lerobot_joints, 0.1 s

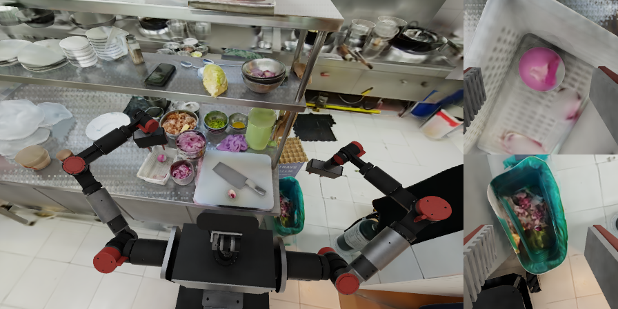R joints 44 51 -39 -86 106 72 52, 463 -445 62, 36 -10 -93, -25 -97 0, 50. L joints -48 57 37 -79 -119 85 -54, 511 418 113, 20 7 -98, 33 -94 -1, 60. Camera -120 -6 920, 62 2 -79, 7 -100 3
{"right_j1.pos": 43.9, "right_j2.pos": 50.5, "right_j3.pos": -38.7, "right_j4.pos": -85.9, "right_j5.pos": 105.6, "right_j6.pos": 72.2, "right_j7.pos": 51.6, "right_grip.pos": 71, "left_j1.pos": -48.0, "left_j2.pos": 57.3, "left_j3.pos": 36.5, "left_j4.pos": -79.3, "left_j5.pos": -118.9, "left_j6.pos": 85.3, "left_j7.pos": -53.7, "left_grip.pos": 85}

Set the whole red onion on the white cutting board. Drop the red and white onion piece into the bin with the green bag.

{"right_j1.pos": 43.6, "right_j2.pos": 55.6, "right_j3.pos": -36.3, "right_j4.pos": -84.2, "right_j5.pos": 108.1, "right_j6.pos": 72.7, "right_j7.pos": 50.3, "right_grip.pos": 70, "left_j1.pos": -48.0, "left_j2.pos": 57.3, "left_j3.pos": 36.5, "left_j4.pos": -79.3, "left_j5.pos": -118.9, "left_j6.pos": 85.3, "left_j7.pos": -53.7, "left_grip.pos": 85}
